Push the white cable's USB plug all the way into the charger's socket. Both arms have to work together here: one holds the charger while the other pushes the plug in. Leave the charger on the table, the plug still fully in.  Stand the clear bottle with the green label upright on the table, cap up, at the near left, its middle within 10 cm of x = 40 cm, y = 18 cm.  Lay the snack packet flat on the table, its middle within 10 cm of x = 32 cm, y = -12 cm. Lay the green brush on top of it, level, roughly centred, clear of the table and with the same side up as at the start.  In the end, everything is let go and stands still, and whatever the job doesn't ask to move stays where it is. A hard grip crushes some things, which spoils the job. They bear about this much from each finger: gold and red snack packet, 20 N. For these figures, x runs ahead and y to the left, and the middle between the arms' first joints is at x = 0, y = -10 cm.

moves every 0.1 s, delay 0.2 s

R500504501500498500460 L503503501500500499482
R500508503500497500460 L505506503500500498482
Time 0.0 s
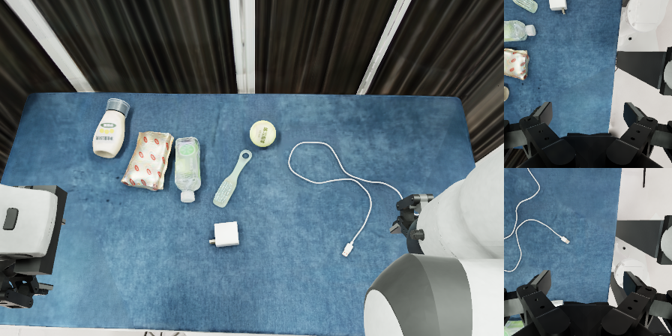C567 R549636271499600499502499400085e550550153 L425634275499600501500501400085e425550156

R500518507500493500460 L512515506500499495485
R500525509500490500460 L516520509500499493494
R501532511500488500467 L520525510501499492500
R501533512500487500478 L521525511501499491500
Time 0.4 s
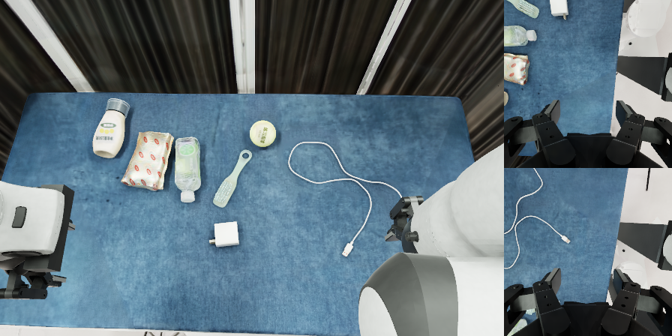C567 R549641272499600499509499400057e551549156 L428638276504600501501501400067e425549158

R501533513501487500487 L522526511501499491500
R501532513501486500500 L522526512500499491500
R501532511500486500500 L522526511501499491500
R500533511500487500500 L522526511501499490500
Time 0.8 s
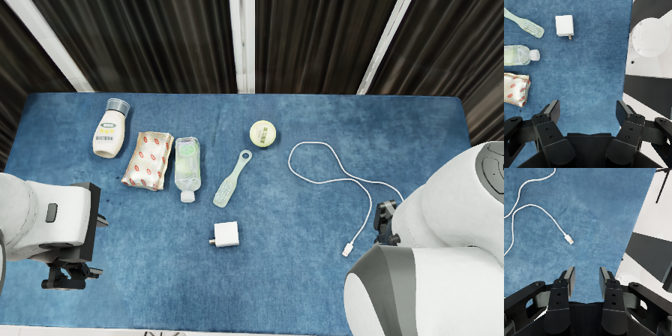C567 R549654277499600499529500404030e552545167 L437649280516599502503501400067e422546166

R500533513500487500500 L521526511501499491500
R501533512501487500500 L522526512500499491500
R501533512500487500500 L523525512501499491500
R501533513501486500500 L522525512501499490500
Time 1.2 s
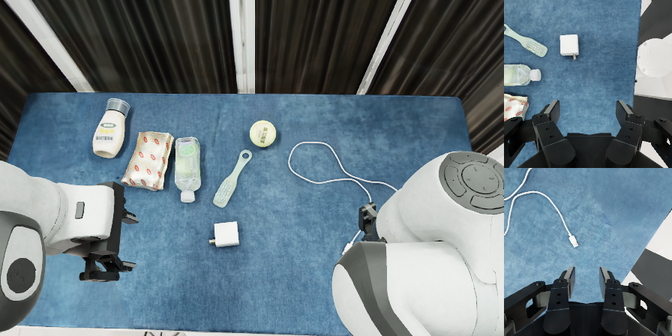C567 R549670281499600499550500413030e553543183 L447661285530595502505501400067e421543180

R500533513500486500500 L521525512501499491500
R501533513500487500500 L521526512501499491500
R501533512500487500500 L522526513501499491500
R500533513501487500500 L522526512501499491500
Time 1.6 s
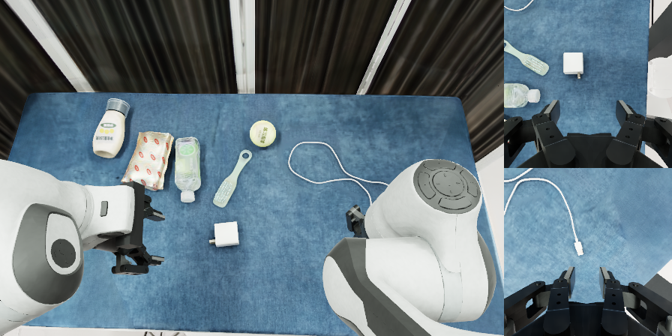C567 R549683286500600499567499425030e551543200 L456671289542591504507501400067e423543194

R500530511501488500500 L521525513501499491500
R500527511500489500500 L522525513501499491500
R500518508500493500500 L520523512501499491500
R499511506500496500500 L518520511501499492500
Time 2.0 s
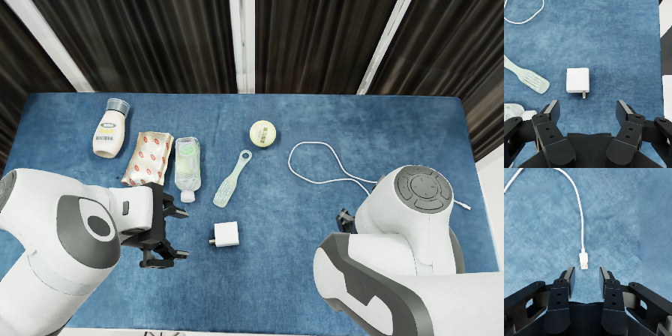C567 R549695290500600500578500437030e549546213 L464681292552585505508500400067e428544208

R499505503 L513515509501499494500
R500503501 L511512506500499496500
R501502501 L509510505500499496500
L508509505501500497500
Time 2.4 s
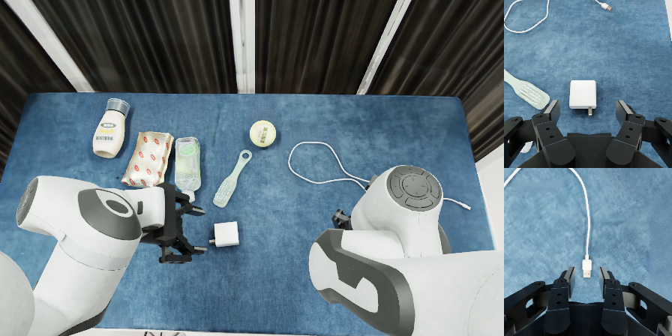C567 R549699292500600500581500442030e548548219 L470688296560580506510500400067e433548219

L505508505501500497500
L505506504
L504504503
L504505502500500498500
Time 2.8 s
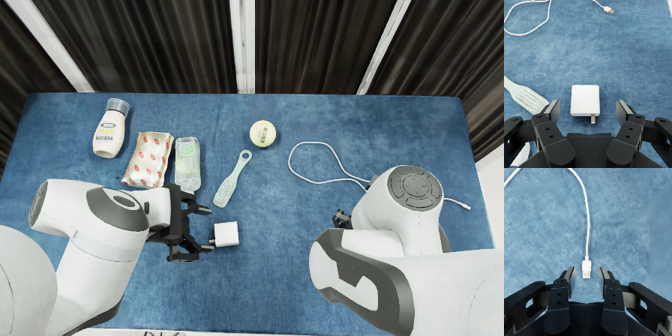C567 R549699292500600500581500442030e548548220 L473692297563577506510500401067e435550224

L504506503
L504507503500499498500
L503503503
L502501501
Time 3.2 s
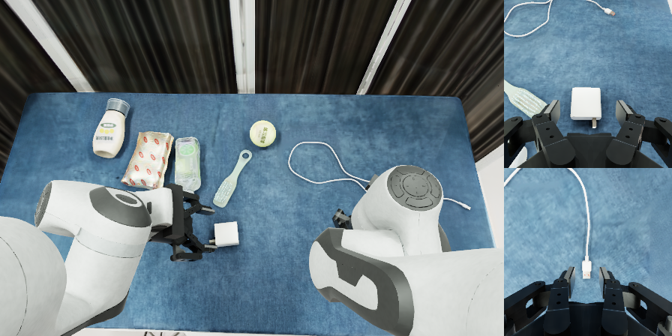C567 R549699292500600500581500442030e548548220 L475694298565576506510500401067e436551226

hold
hold
R500505500 L501504501
R500509500 L502507501
R500517500 L506515501
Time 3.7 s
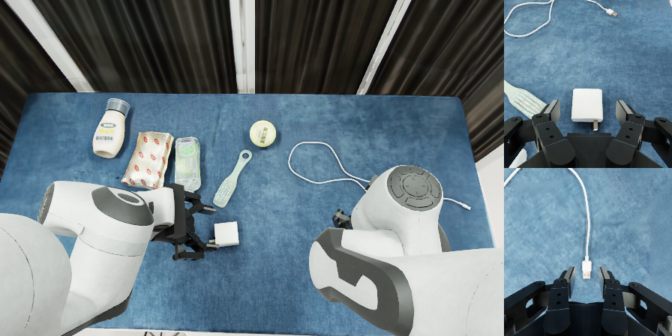C567 R549699292500600500581500442030e548548221 L475694298565576507511500401067e437552228

R499521501 L508520502500501500500
R499519501 L508522502
R500514501 L507521503
R500505501 L506516502
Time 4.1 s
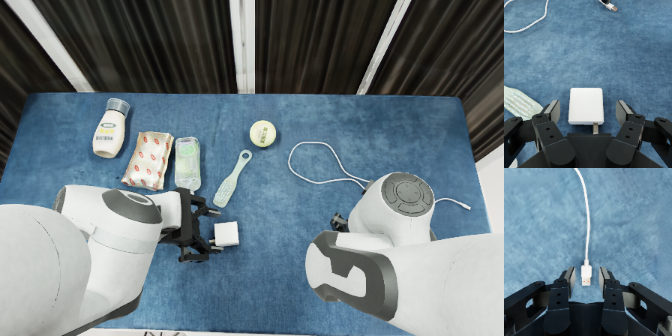C567 R549706292500600500581500442030e547551226 L478700298565576506510499401067e439555232

R500502500 L505514502
R500501500 L503509502
L502506501
R500500500500500500470 L501502501501500500460
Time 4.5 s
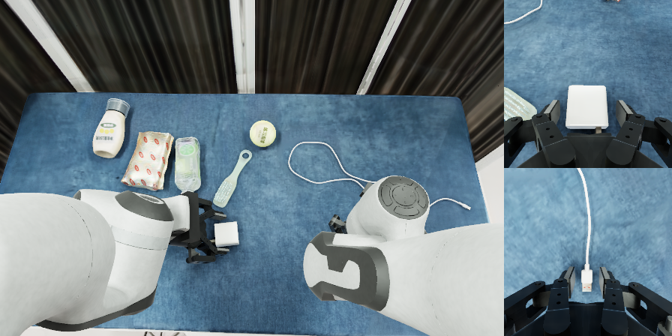C567 R549709292500600500581500442030e547553230 L480707299565576506510499400067e442559237

R500499501500500500470 L500501501501500500460
R500499500500500500473 L500501501500500500460
R500500500500500500483 L500501500500500500460
R500500499500500500487 L500501500500500500460
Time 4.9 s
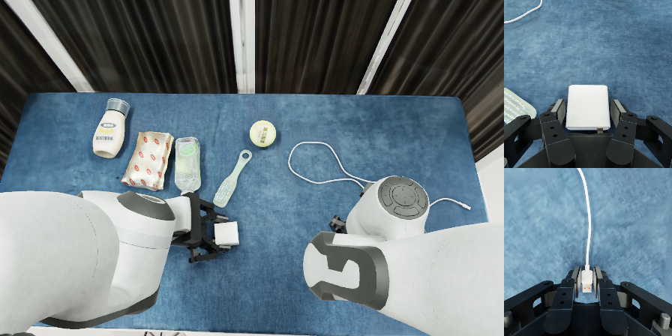C567 R549709292500600500581500442015e547553230 L480707299565575507510500400051e442559238

R500500499500500500487 L500501500500500500460
R500500499500500500487 L500501500500500500460
hold
hold
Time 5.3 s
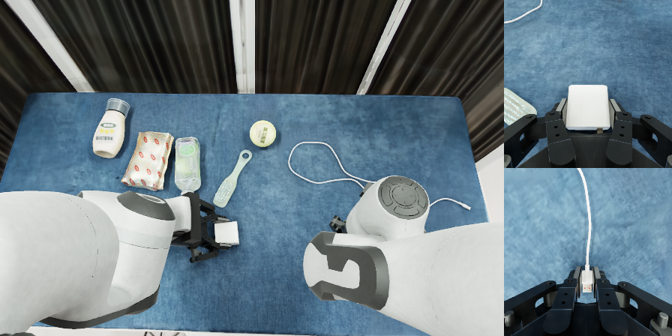C567 R549709292500600500581500442013e547553230 L480707299565575507510500400047e442559237

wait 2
R500497500 L500497500
R500494500500501500490 L500493500
R500491501500505500490 L503485500500501500490
R499490501500509500490 L507478500500503500490
R498493500500514500490 L517482500500507500490
R498497499500517500490 L524489500499509500490
R499499499500517500490 L530497502499511500490
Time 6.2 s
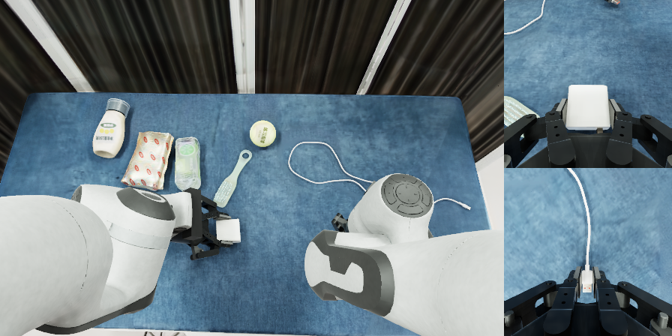C567 R549706292500600500575500434013e547551227 L482702299566575505506501400047e442558235

R499499500500518500490 L531499504500512500490
R499499501500518500490 L533500504499513500490
R498499500500518500490 L533500504499513501490
R498499500500518500490 L533499504499513501490
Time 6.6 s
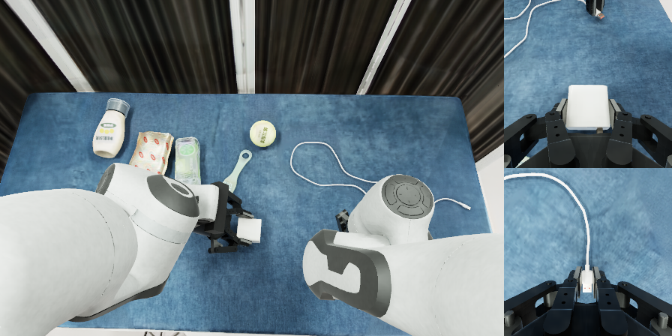C567 R549706291500600500554500416013e546551226 L495702299566575493489501401047e445559236

R498499500500518499490 L532499504500512500490
R498499500500518499490 L532499503500512500490
R498499500500518500490 L531499504500512500490
R499499500500518500490 L532499504499513500490
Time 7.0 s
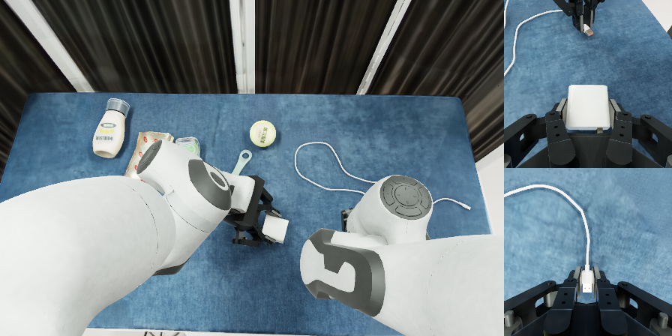C567 R548706291500600500529500404013e545551226 L509702300563575481470501404047e450564240

R500499501500518500490 L532500504499513501490
R498499500500518500490 L528503503499511501490
R498499500500517500490 L525504501500508501490
R499499501500510500490 L512503501500504500490
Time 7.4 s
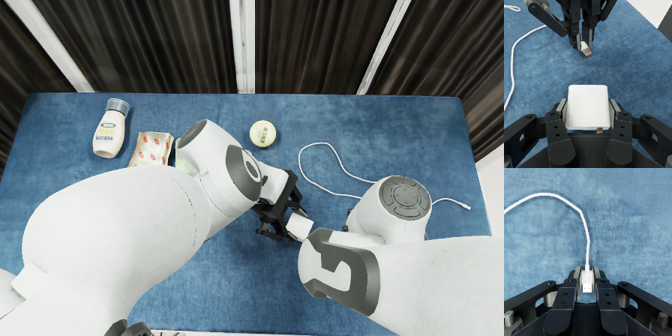C567 R548706290500600500502500400013e544551226 L522703301558575469453500412047e455570244

R499499501500511500490 L506504500
R499499501500516500490 L505506499500502500490
R498499500500518499490 L506506499
R497499500500518500490 L504503501
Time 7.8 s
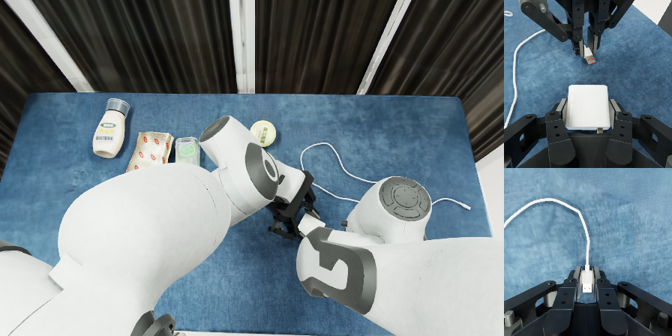C567 R548706290500600499481499402013e543551225 L528706301556575466448500415047e459574246

R498499500500517500490
R498499502500516500490 L498501500
R494500504500511499490
R491501506500507500490
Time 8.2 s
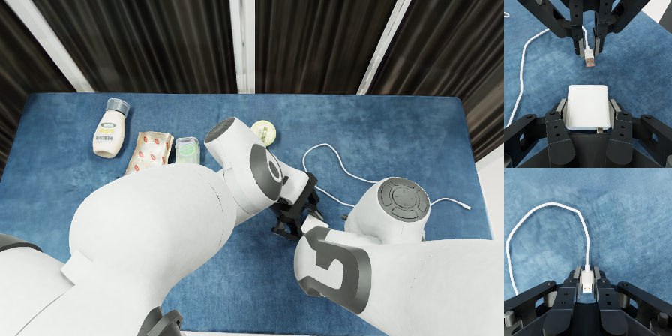C567 R547706289500600499456499410013e541551225 L529707301556575465447500415047e459576247

R495502505500504500490
R497502504
R495501505
R493502506
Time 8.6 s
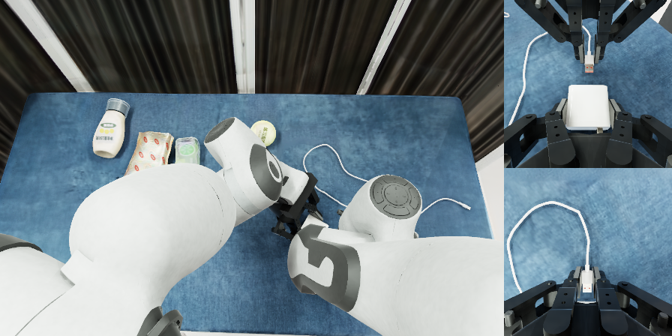C567 R545706290500600499447499415013e540551226 L529707301556575465447500415047e459576247

R494502505
R496502504
R496501505
R497501504
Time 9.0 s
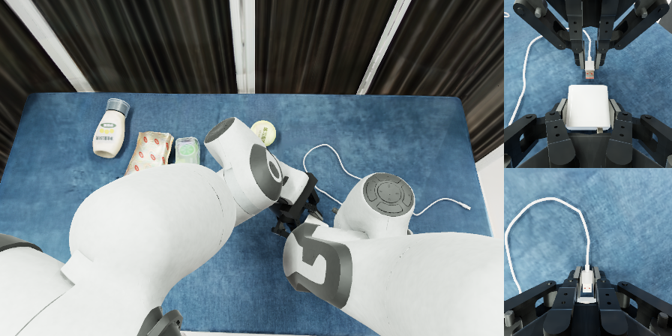C567 R543706292500600499447499415013e539552227 L529707301556575465447500415047e459576247

R498501503
hold
hold
hold
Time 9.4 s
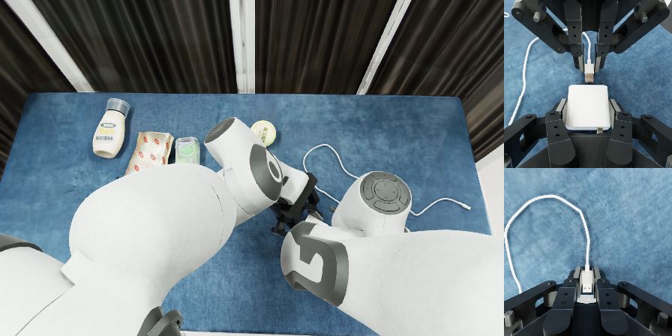C567 R542707293500600499447499415013e538552227 L529707301556575465447500415047e459576247

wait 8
R499499500 L498500500
R498499501500500499490
R496499503
R495499504499500498490
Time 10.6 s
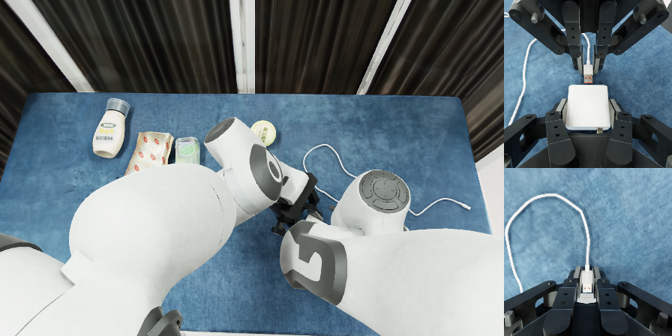C567 R542707293500600499447500415013e538553227 L529707301556575465447500415047e459576247

R495500504
R495500504
R495500503500499500490
R494500504
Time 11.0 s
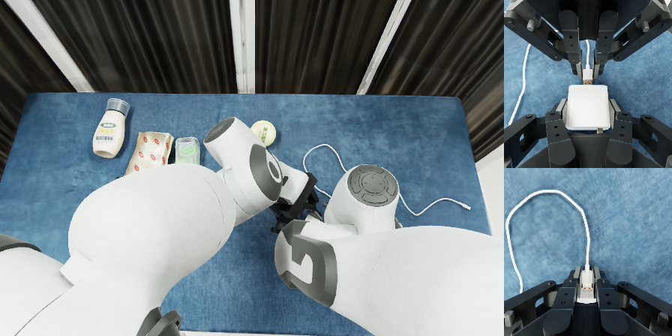C567 R539706294502600498447500415013e536553227 L529707301556575465447500415047e459576247

R494500504501499501490 L501500499
R494501504 L502500499
R495502504501501501490 L504500497
R494503504501503501490 L506500496
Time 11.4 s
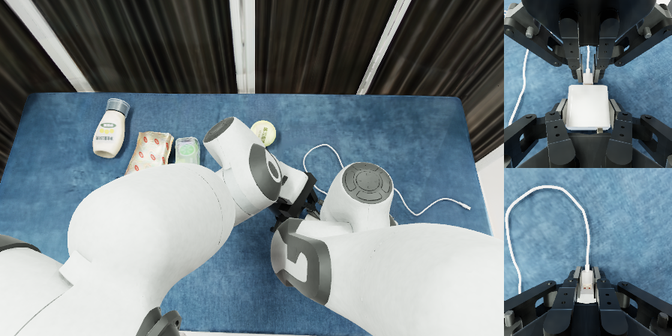C567 R538707295502600499448500415013e536553228 L529707301556575465447500415047e459576247

R492503505 L507500496
R492503506 L508500495
R494503505500498500490 L510500494
R493503506501496500490 L511500493
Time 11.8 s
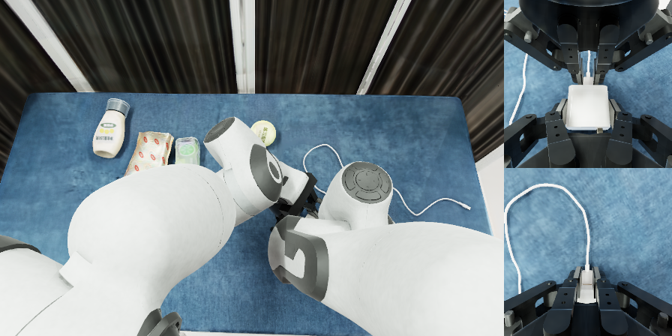C567 R537707296500600499446499416013e536554228 L529707301555576466447500415047e459575247

R493503506 L511500493
R492502506 L512500493
R492502505501501500490 L511500493
R492502505501503500490 L511500493
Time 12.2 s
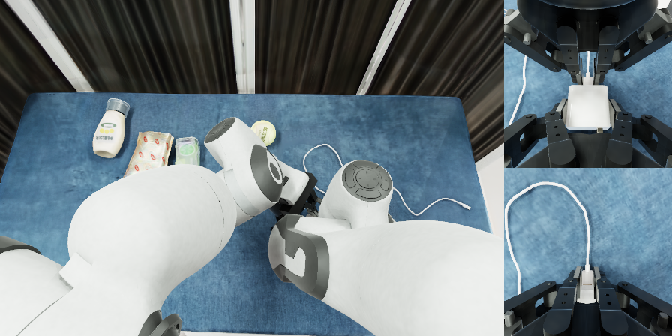C567 R537707296500600499448499415013e536554228 L529707301555576466447500415047e459575246

R495502503 L508500495
R498502502501499500490 L506500496
R499501501 L505500497
R501500500 L503500498
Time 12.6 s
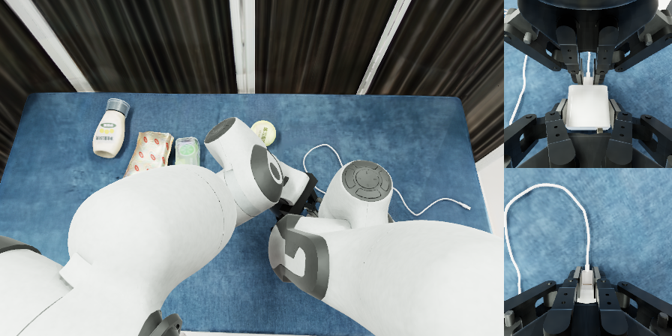C567 R537707296500600498446499416013e536554228 L529707301555576466447500415047e459575246

R503499498 L501500499
R503499498
R503499499
R503500499
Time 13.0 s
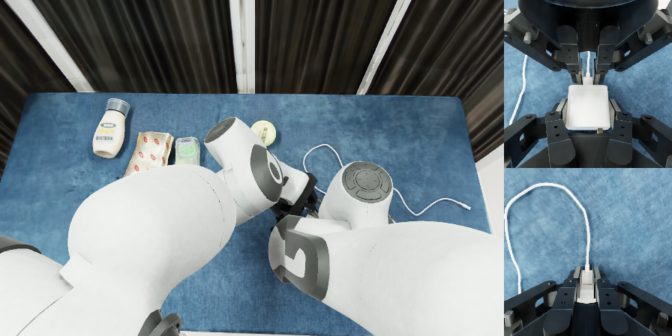C567 R537707296500600499447499415013e536554228 L529707301555576466447500415047e459575247

R503500499
R503500499
R503500499
R502500500
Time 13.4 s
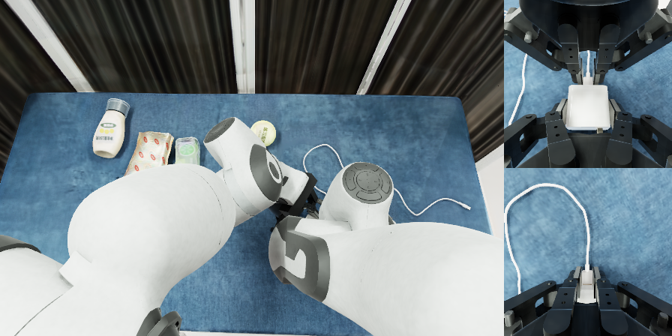C567 R537707296500600499447499415013e536553228 L529707301556576465447500415047e459576247

hold
hold
hold
R501500500500500500519 L499500501500500500520
R501500500500500500519 L499500501500500500520
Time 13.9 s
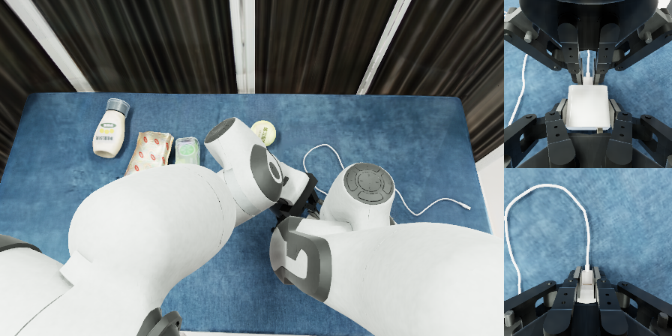C567 R537707296500600499447499415013e536553228 L529707301556575465447500415047e459576247

R501500500500500500519 L499500501500500500520
R498499500500500500510 L501498501500500500514
R495499500 L503495501500499500506
R498499500 L502497500
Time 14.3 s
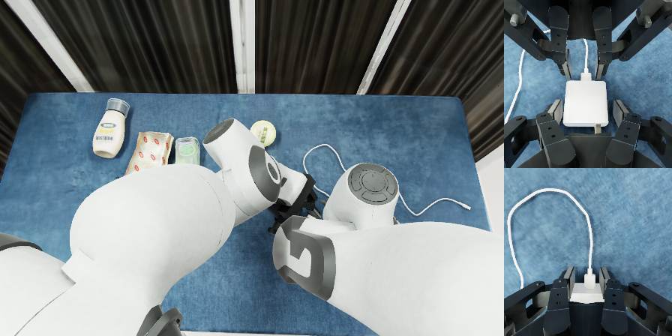C567 R538707296500600499447500415031e537553228 L528708301555576465447500415064e459576247

hold
hold
hold
hold
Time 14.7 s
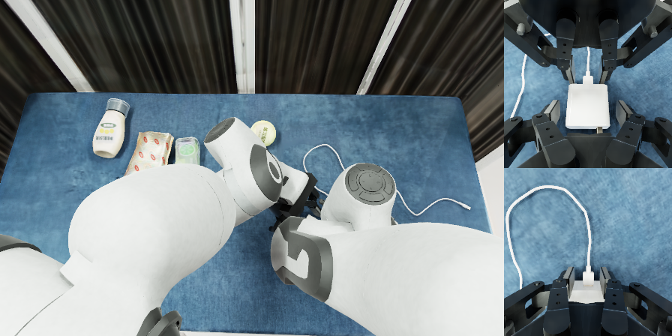C567 R538707296500600499447500415032e536553228 L529708301555576465447500415067e459576247

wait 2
R500497499 L498495501
R501494499 L495491503
R504485497 L489483506500501500500
R506479496 L484478508500502500500
R506472496 L479477512502505501489
